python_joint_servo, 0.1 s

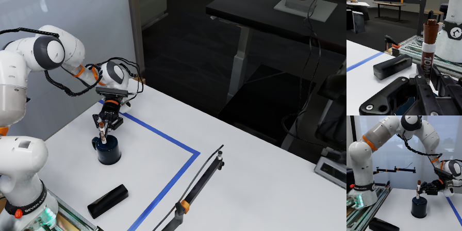R joints 34 50 -24 -97 -8 66 -27, 353 -3 153, -87 -48 -15, -49 87 7, 17. Camera -149 -704 1045, 59 41 -70, 57 -82 0
arm.servo_j([0.598, 0.867, -0.416, -1.697, -0.143, 1.149, -0.471])
arm.gripper.move(0.017)

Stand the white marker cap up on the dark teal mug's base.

arm.servo_j([0.599, 0.925, -0.422, -1.637, -0.136, 1.135, -0.432])
arm.gripper.move(0.000)
